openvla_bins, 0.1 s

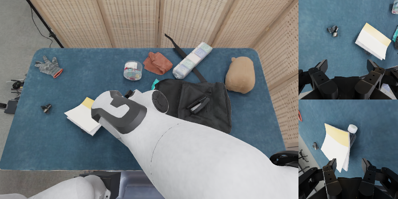R -164 86 711, -60 25 76, 71 61 36, 55. L -600 38 644, 48 29 83, 88 -23 -42, 85. Camera 841, -1 -37 -93

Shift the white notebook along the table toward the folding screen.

125 130 131 128 125 128 167 128 128 128 128 128 128 255
